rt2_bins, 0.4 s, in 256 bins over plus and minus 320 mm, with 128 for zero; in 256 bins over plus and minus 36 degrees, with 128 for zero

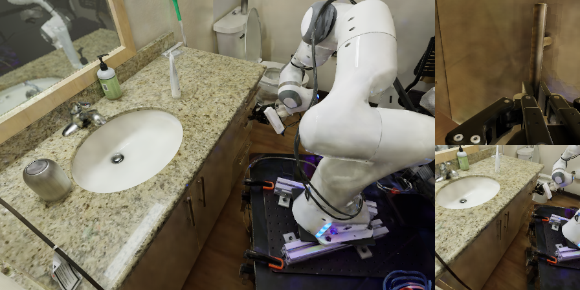R 612 155 -203, 30 73 -61, 23 57 79, 13. Camera -356 276 608, 68 4 -73, 6 -100 0

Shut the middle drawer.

0 127 124 129 128 128 129 173
